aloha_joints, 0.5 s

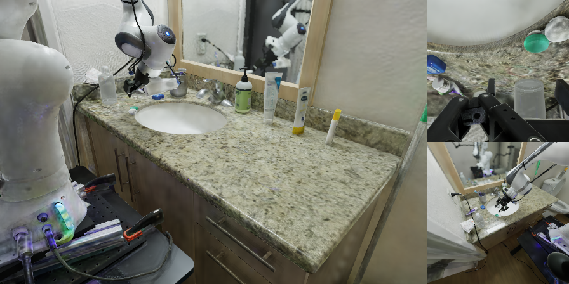R joints 23 14 6 -131 81 144 -131, 472 368 79, 6 71 -71, -100 4 -4, 68. Camera -88 -580 388, 66 61 -45, 68 -73 2
[0.406, 0.249, 0.111, -2.278, 1.415, 2.516, -2.287, 0.77]

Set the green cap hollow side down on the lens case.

[0.374, 0.099, 0.077, -2.377, 1.295, 2.432, -2.174, 0.80]
